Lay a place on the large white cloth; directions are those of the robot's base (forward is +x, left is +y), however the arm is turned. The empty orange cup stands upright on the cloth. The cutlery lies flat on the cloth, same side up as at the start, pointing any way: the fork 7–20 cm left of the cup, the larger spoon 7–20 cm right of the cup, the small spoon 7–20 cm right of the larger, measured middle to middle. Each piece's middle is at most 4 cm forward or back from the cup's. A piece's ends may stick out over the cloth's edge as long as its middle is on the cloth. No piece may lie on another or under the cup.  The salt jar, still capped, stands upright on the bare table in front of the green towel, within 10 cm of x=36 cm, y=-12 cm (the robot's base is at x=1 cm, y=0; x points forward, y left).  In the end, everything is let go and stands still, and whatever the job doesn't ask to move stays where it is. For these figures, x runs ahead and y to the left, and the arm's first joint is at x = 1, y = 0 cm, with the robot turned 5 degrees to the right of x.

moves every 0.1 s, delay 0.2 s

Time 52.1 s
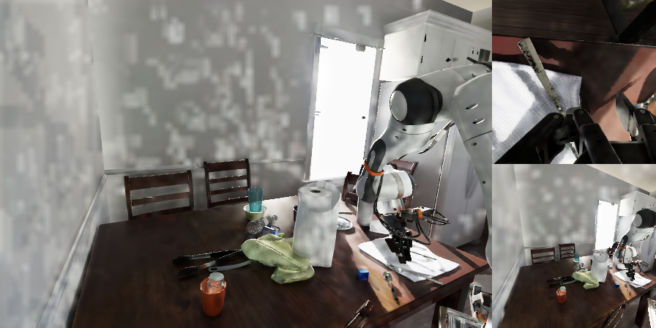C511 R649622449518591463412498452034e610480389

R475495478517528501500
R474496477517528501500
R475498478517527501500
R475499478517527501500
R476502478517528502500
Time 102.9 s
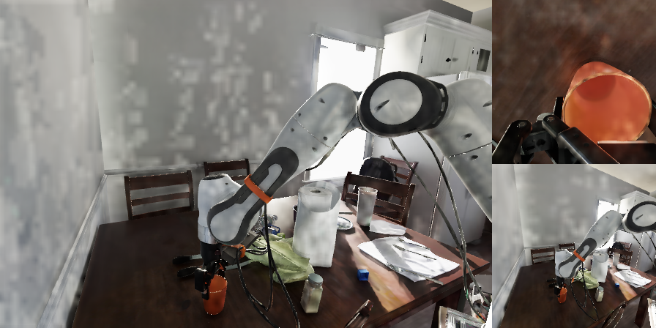C511 R480625407500600500456500410077e569490369

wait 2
R500494500
R500487500
R507474501
R513463502
R530455505501503500490
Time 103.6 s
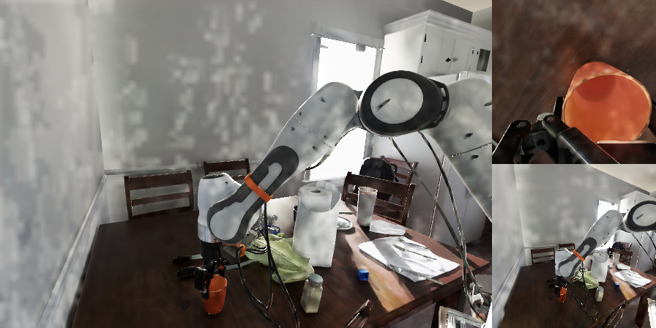C511 R480623407500600500456500410077e570489369

R545450506501506500490
R553456506501509500490
R555462505500510500490
R553468504500511500490
R550473504501511500490
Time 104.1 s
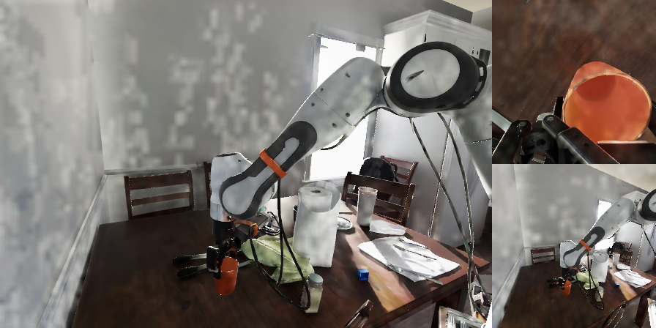C511 R490608410500600500452499413077e580479365

R549476505501511500490
R548476506501512500490
R548477507501513500490
R548477507502513501490
R547477507502513501490
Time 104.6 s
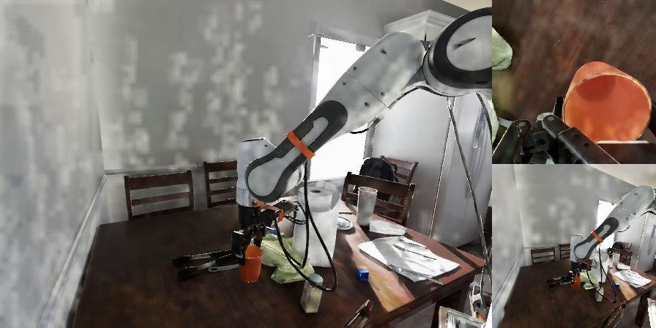C511 R508599412500600499442499419077e592470359

R548479508502514501490
R548480509501514501490
R548481510501514500490
R548483511501514500490
R547485512502514501490
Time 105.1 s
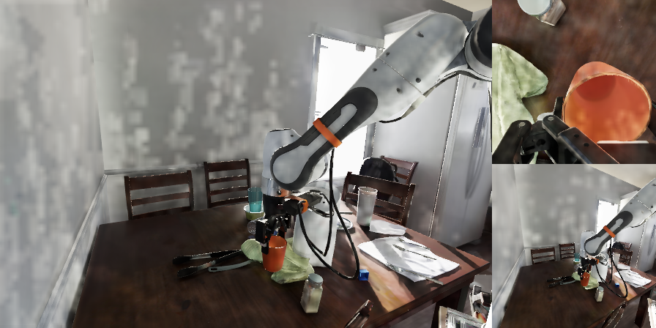C511 R525593415500600499432499427077e604464352

R546487512502514501490
R546489513501514501490
R546490514501514501490
R546491515501514501490
R546493516502514501490
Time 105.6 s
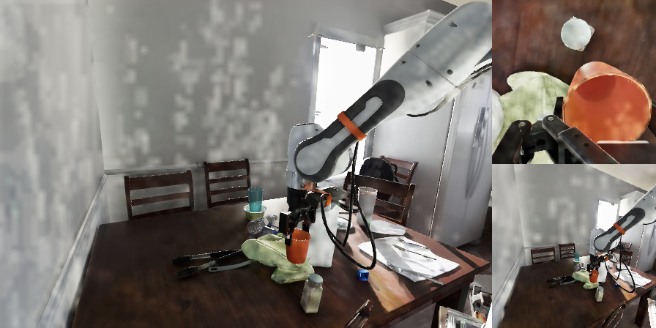C511 R543589419500600499423500437077e613461346

R546494517502513501490
R545495518502513501490
R545496520502513500490
R546497522502512500490
R546498523503512500490
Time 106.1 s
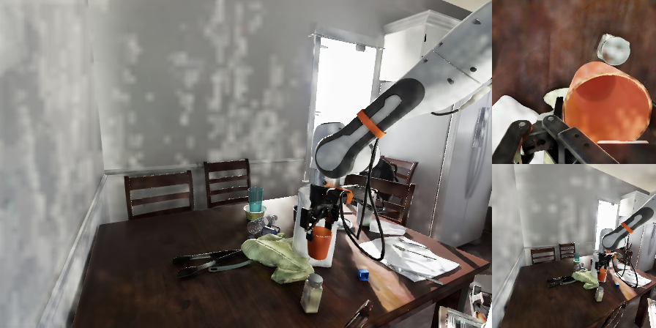C511 R561589424499600498414498449077e620460342

R547499524503511499490
R547500524503510499490
R547501525504510499490
R547503526504510499490
R547504528504510499490
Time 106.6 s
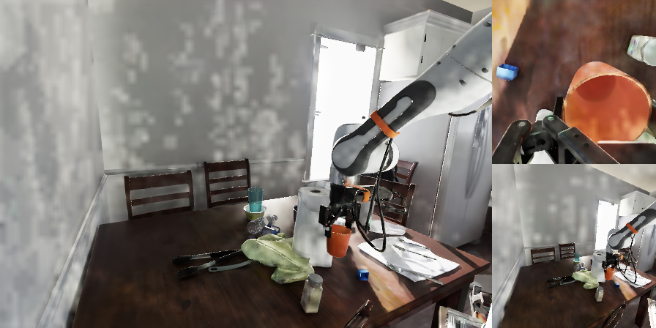C511 R579590430499600497407498464077e624460341

R546504529504510499490
R546506530504510499490
R547508531504510499490
R547510532504509498490
R548512534504509498490
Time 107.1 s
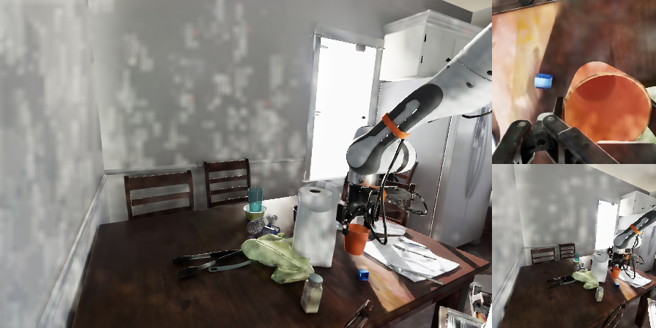C511 R594591434498600497403497476077e626460341

R548513535504509497490
R548514536504510497490
R549514538503510497490
R549514539503510497490
R549513539503510497490
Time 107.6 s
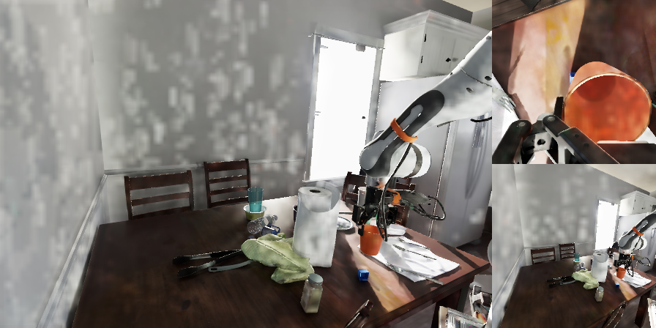C511 R610594440497600498401497489077e626461345

R548514540503510498490
R548514539502511498490
R549514539502511498490
R550515540502511497490
R552515540502510497490
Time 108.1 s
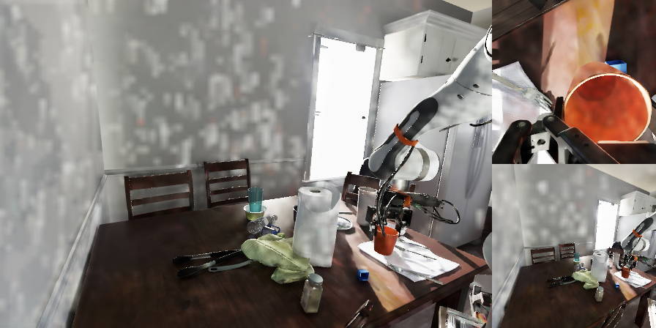C511 R626598447497600498400497502077e625462353

R552516540502510496490
R553516540502510496490
R553517540502510496490
R553517539502510496490
R554518539502510496490
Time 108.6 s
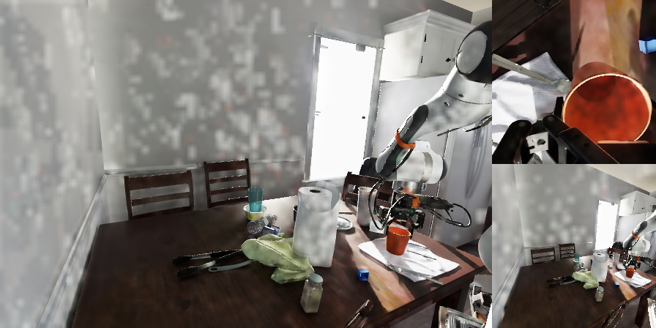C511 R643602455496600499402496517077e624465365

R554519538502510496490
R554521537502510496490
R554523537501509496490
R553524536501507495490
R541520530501505495490
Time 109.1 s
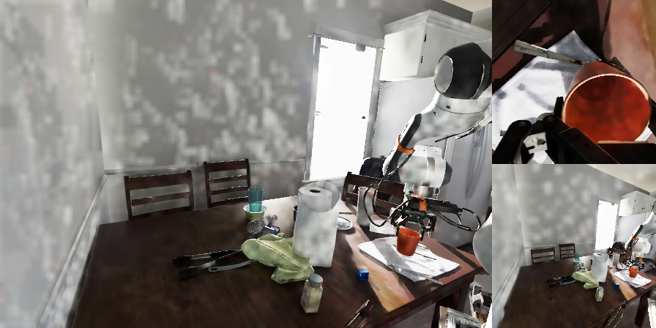C511 R657607462495600500404496529077e624470375

R534521528501503496490
R528521526501501497490
R526521525501501497490
R525519523501500497490
R520519520501500497490
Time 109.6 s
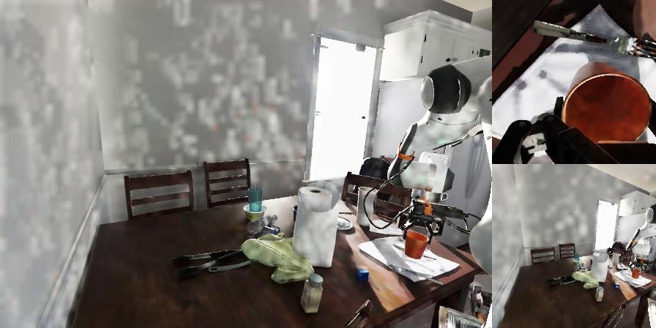C511 R669614467496600500406497534077e625476385

R516517518501500497490
R512516517502500497490
R511515516502500496490
R511514516502499496490
R512514516502499496490
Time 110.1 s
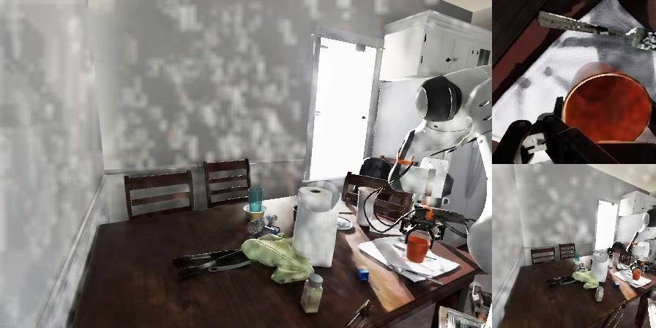C511 R672619469496600499406497535077e626480390

R512513516503500496490
R512511516503500496490
R512508515503500496490
R512506515503499497490
R511504516503499497490
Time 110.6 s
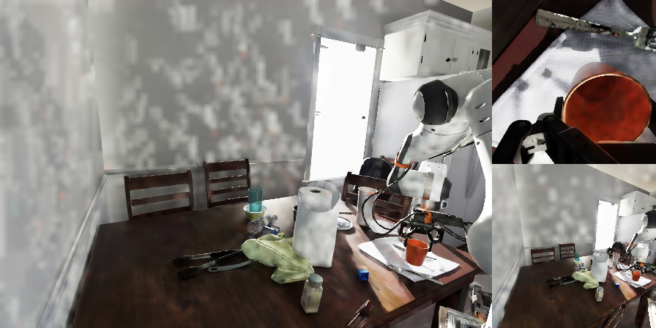C511 R672622469496600498406497535077e626481392

R512504515503500497490
R511504515502500496490
R509504512502500497490
R506504509
R504503505
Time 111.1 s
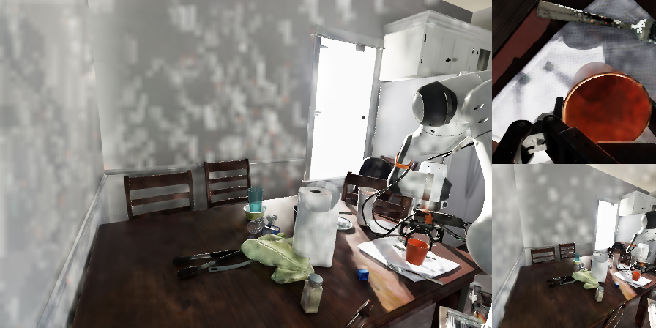C511 R674623472498600500406498535077e627483393

R502501502
hold
R499498499
R498498499
R498498498
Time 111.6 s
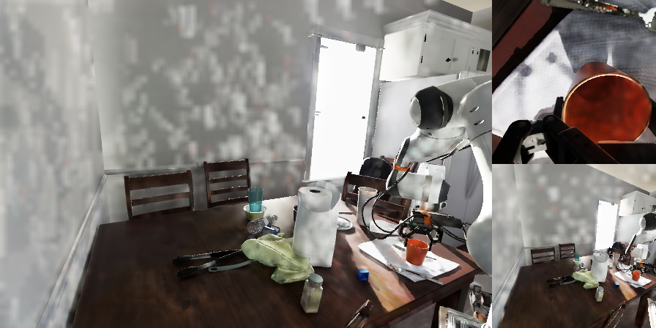C511 R675624473499600501406499534077e627484395

R498498498
R498498498
R498498498
R498498498
R498498498
R499498498
R499498498
R499498498
R499498498
R499499498
R499500498
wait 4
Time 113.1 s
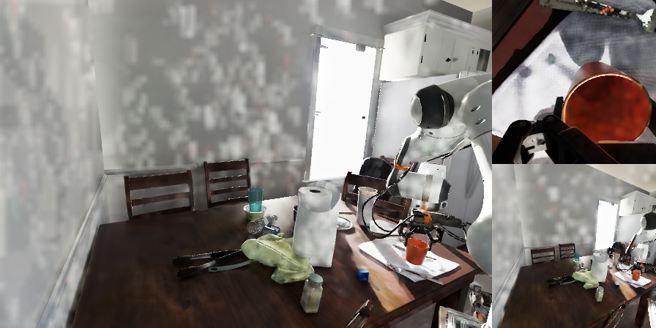C511 R675623473499600501406499535077e627484395

hold
R500500501500500500514
R500500501500500500511
R500500501500500500511
R500500501500500500506
R500500500
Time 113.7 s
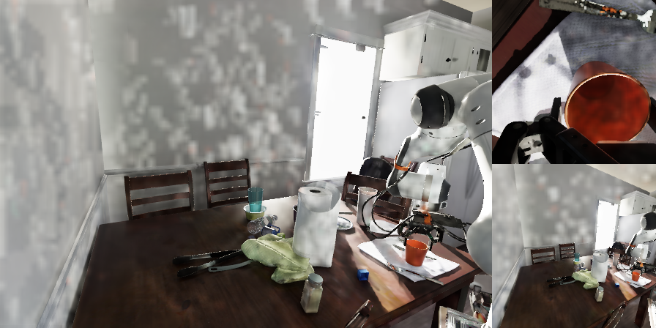C511 R675623473499600501406499535085e627484394

R501500500
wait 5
R500495500
R500490500
R500479500
R500470499
R500457496
R500446494
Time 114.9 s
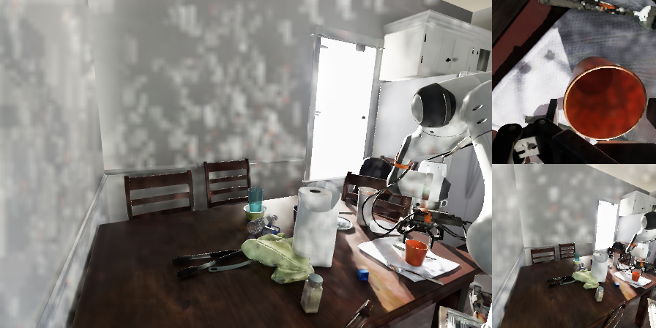C511 R675621474499600503406498535088e627482393

R499434492497499499500
R497427492497499499500
R497427492497500499500
R497430492497500499500
R498452492497500499500
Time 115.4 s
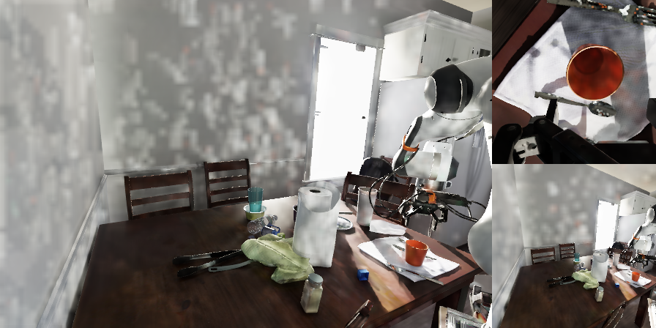C511 R675601475499600503406497534088e627474383

R499474493497500499500
R500492494496500498500
R501502494495500498500
R501504495495500497500
R501504496496500497500
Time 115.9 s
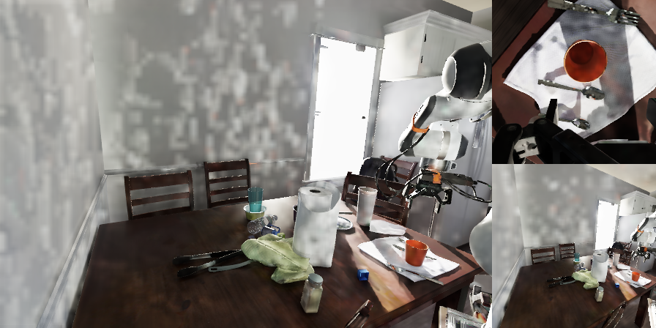C511 R675585474497600505406496535088e628469374

R501503498497500498500
R502503500
R502502500
R503501501
R502499502
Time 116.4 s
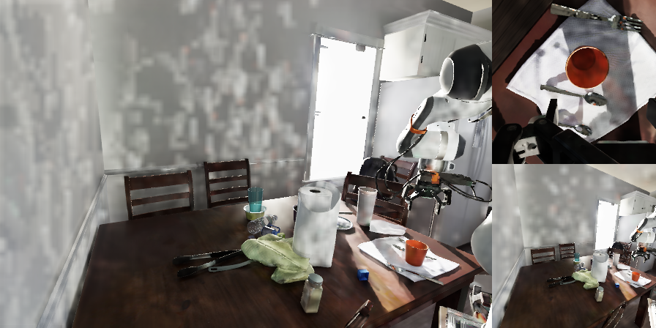C511 R674586472499600501406498535088e627469374

R501498502
R500498502
hold
hold
hold
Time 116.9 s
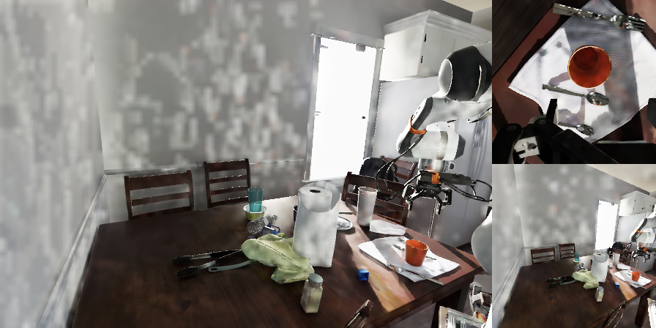C511 R675586473499600501406499535088e627469375

hold
hold
hold
hold
hold
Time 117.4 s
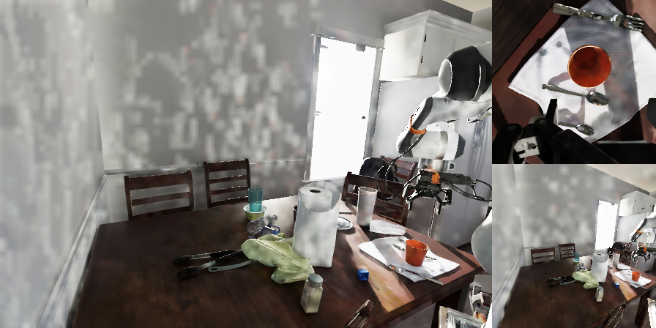C511 R675586473499600501406499535088e627469375

hold
hold
hold
hold
hold
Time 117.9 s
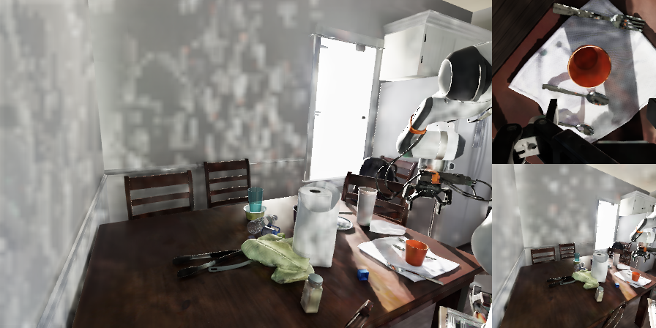C511 R675586473499600501406499535088e627469375

hold
hold
hold
hold
hold
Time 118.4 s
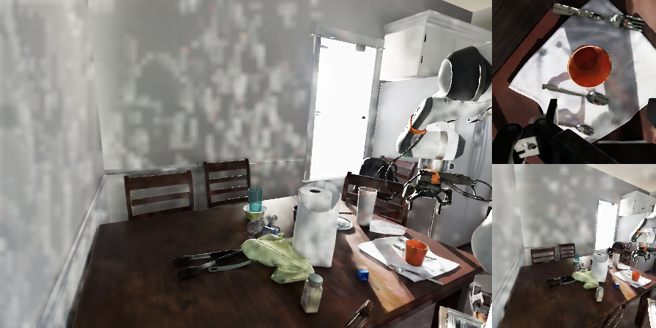C511 R675586473499600501406499535088e627469375

done
